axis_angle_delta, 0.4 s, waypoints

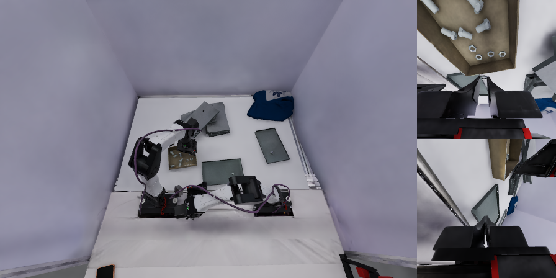R 81 63 50, 83 3 -56, 56 -10 82, 0. L 259 121 70, -3 2 -100, 99 -15 -4, 18. Camera -167 40 969, 50 -1 -87, -1 -100 0

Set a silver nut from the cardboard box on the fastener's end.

right position: 0.1 0.1 -0.3; rotation: 0.28 -0.76 -0.58 0.2
left position: -7.0 -15.0 1.9; rotation: -0.03 -0.04 -1.00 24.7; gripper: 0.0
